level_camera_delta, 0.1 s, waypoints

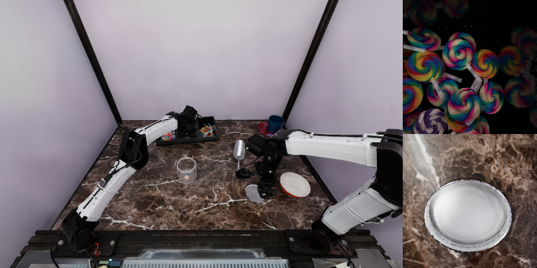R 248 582 359, 1 100 -2, 17 2 98, 93. L -73 623 726, 12 84 53, 99 -14 0, 32. Camera 651, 0 64 76, 100 0 0

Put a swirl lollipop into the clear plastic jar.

R500500500500500499501 L498506497500500500501
